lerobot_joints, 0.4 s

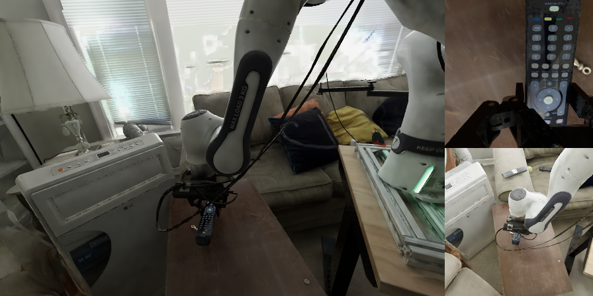R joints 23 46 -3 -113 3 160 95, 546 196 76, -1 -1 -100, 97 26 -1, 49. Camera 289 581 529, 40 -81 -42, -91 -40 -8
{"j1.pos": 23.1, "j2.pos": 46.5, "j3.pos": -3.1, "j4.pos": -113.4, "j5.pos": 2.7, "j6.pos": 159.8, "j7.pos": 94.8, "grip.pos": 59}

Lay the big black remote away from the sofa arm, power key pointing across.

{"j1.pos": 20.7, "j2.pos": 42.1, "j3.pos": 2.7, "j4.pos": -121.0, "j5.pos": -9.2, "j6.pos": 163.8, "j7.pos": 66.3, "grip.pos": 11}
